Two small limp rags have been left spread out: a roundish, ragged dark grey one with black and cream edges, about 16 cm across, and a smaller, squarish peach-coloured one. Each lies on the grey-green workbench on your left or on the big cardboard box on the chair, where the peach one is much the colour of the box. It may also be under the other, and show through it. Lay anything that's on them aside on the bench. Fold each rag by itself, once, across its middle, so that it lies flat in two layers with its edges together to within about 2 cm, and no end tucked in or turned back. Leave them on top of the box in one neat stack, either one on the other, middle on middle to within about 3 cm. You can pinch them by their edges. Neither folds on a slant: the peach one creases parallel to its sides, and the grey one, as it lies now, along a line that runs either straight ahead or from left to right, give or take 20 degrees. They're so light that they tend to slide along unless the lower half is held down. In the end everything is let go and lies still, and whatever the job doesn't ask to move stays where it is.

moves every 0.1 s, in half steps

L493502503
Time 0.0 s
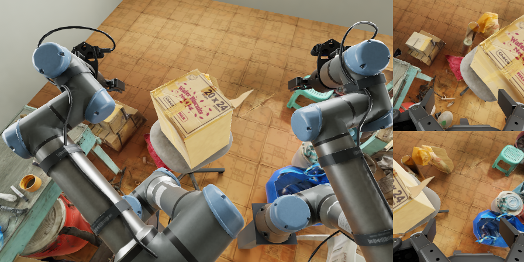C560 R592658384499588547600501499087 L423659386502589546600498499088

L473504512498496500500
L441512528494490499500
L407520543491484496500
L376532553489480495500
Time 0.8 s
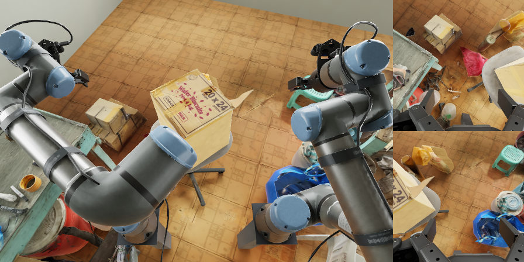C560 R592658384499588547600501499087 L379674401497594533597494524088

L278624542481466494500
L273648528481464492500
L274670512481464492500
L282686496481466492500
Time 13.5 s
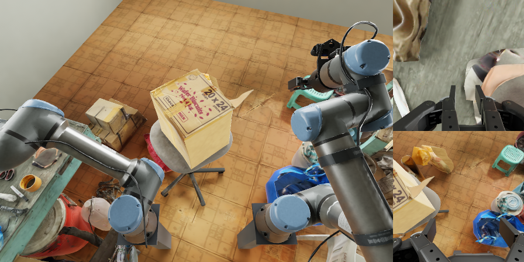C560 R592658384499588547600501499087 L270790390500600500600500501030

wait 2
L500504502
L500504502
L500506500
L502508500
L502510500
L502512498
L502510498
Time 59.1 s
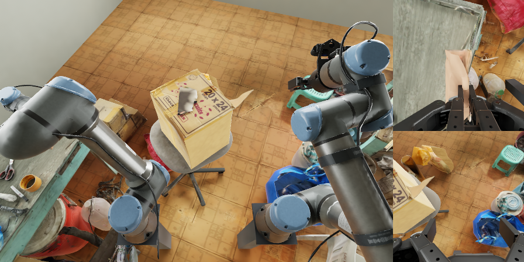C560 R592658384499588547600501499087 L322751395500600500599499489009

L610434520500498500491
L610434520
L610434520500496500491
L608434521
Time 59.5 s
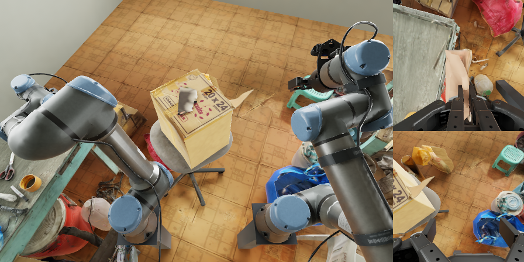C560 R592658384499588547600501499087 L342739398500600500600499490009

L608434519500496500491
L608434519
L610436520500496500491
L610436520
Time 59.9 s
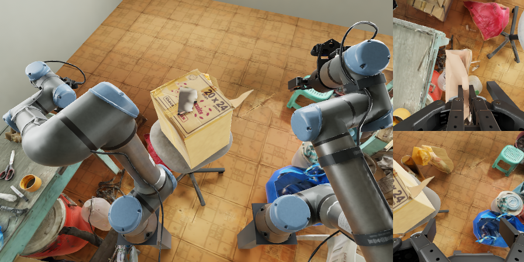C560 R592658384499588547600501499087 L359729402500600500600500492009

L610436520
L610434520500498500491
L610434520
L608434519502496502491
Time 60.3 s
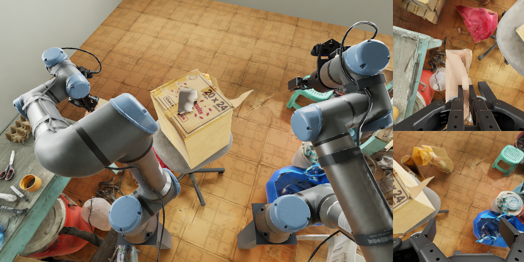C560 R592658384499588547600501499087 L382716406501600500600499494009

L608434519
L606434521500496500491
L606432521
L608434521
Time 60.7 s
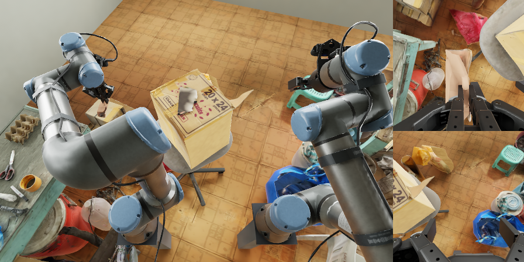C560 R592658384499588547600501499087 L399705410501600499600499495009

L610434520502498500491
L610434522
L608432521500496500491
L608434521
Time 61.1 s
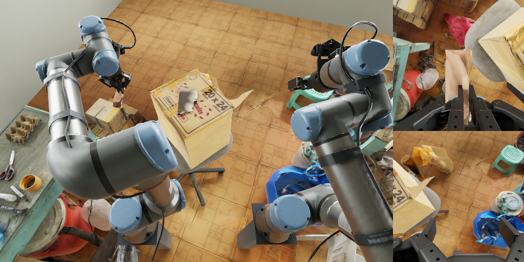C560 R592658384499588547600501499087 L421692414500600500600500497009

L608434519500496500491
L569460511
L528482504
hold
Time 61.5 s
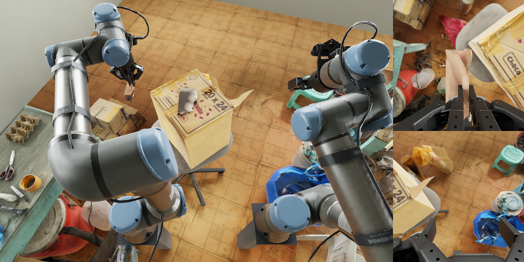C560 R592658384499588547600501499087 L433685416500600500600500498009

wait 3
L521506507
L582520520
L661540531
L724554526
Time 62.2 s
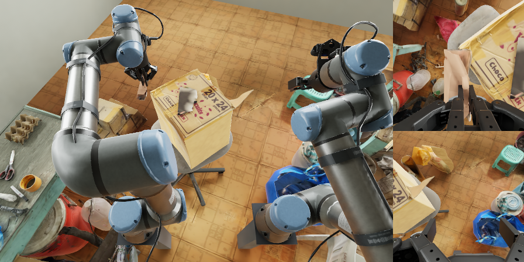C560 R592658384499588547600501499087 L445688419500600500600500498009

L743560510
L721554491
L655538485
L572518489
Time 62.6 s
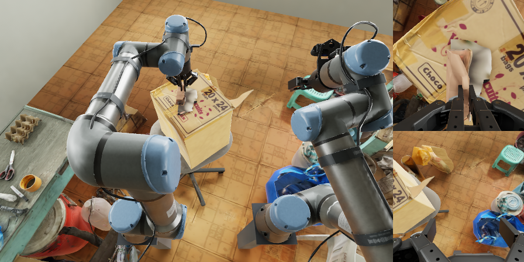C560 R592658384499588547600501499087 L486698419500600500600500498009

L519506498
hold
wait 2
L508508500
L516516499
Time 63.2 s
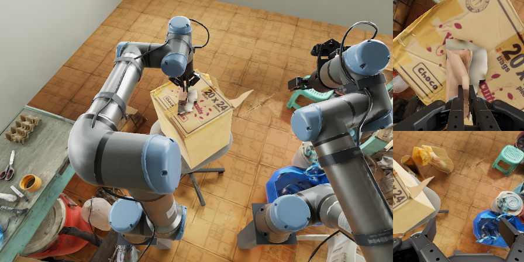C560 R592658384499588547600501499087 L487699419500600500600500498009

L516516499
L516518499
L518520500
L517518498
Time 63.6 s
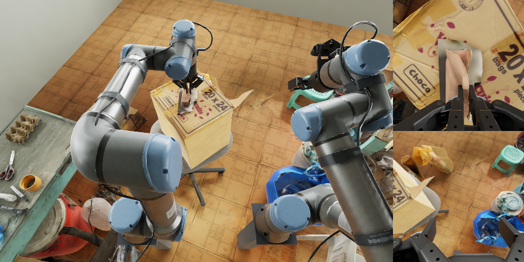C560 R592658384499588547600501499087 L491702419500600500600500498009

L515518499
L515522499
L513520499
L511522498
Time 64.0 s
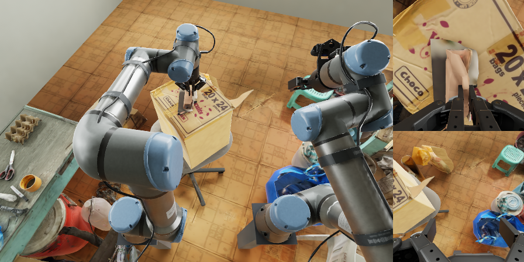C560 R592658384499588547600501499087 L493706419500600500600500498009

L511524498
L511520498
L509522498
L507526497
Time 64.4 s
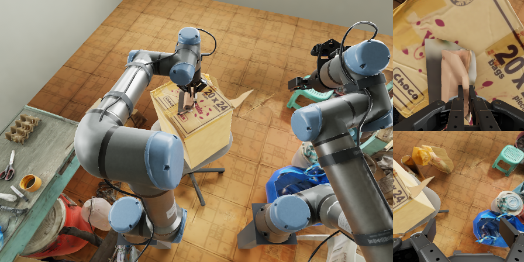C560 R592658384499588547600501499087 L494709419500600500600500498009

L506524499
L502512498500500502521
L502502500500500502521
L502500500500500500521
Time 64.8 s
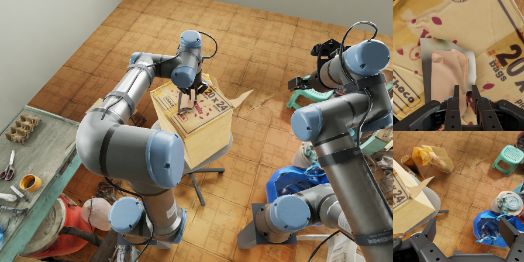C560 R592658384499588547600501499087 L495712418500600500600500498025

L502500500500500500510
hold
hold
hold
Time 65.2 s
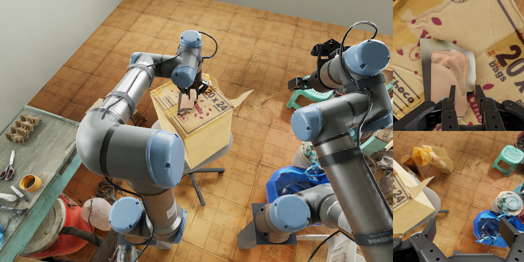C560 R592658384499588547600501499087 L495712418500600500600500498030

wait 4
L497460495
L495422493
L485394482
L479398473
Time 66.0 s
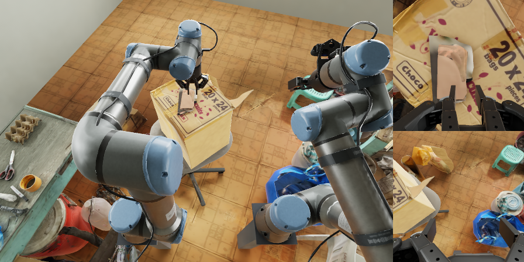C560 R592658384499588547600501499087 L494699416500600500600500498030

L473400465
L475400466
L482436480
L492472492
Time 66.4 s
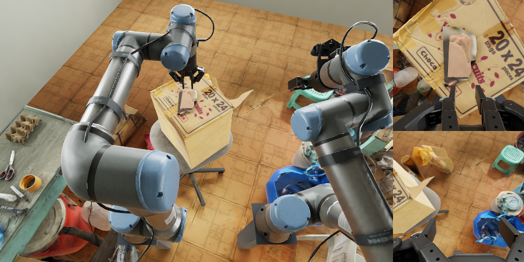C560 R592658384499588547600501499087 L490684411500600500600500498030

hold
hold
hold
hold
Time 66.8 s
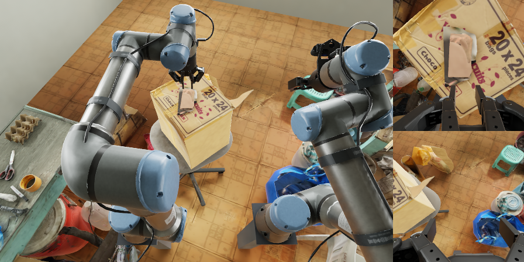C560 R592658384499588547600501499087 L490684411500600500600500498030

hold
hold
hold
hold
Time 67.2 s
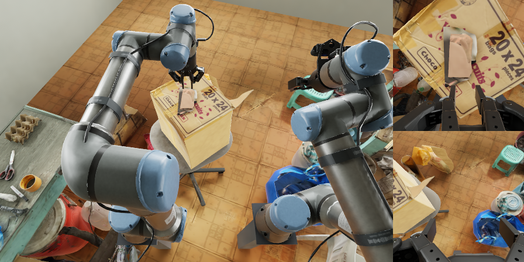C560 R592658384499588547600501499087 L490684411500600500600500498030

hold
hold
hold
hold
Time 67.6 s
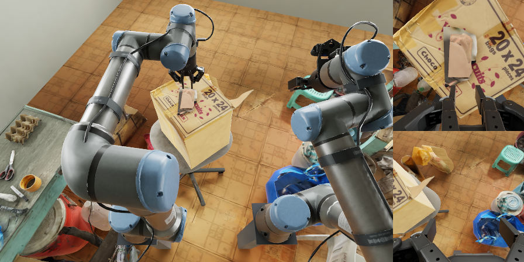C560 R592658384499588547600501499087 L490684411500600500600500498030

done
